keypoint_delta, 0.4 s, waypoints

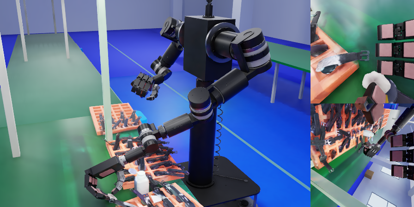R -61 645 1886, 59 18 -79, -67 -42 -61, 66, tips -27 91 161, -18 158 184, -22 182 160, -20 202 133. L -218 906 1225, -15 96 25, 65 -9 75, 30, tips -22 -99 157, -33 -128 147, -40 -149 123, -39 -166 96. Camera 945, 0 34 94, 100 0 0

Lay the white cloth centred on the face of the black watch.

R500500500497498497503502502t500500500i501501501m501501500r500500500 L500506500497500496503499502t500500500i500500500m500501499r500501499
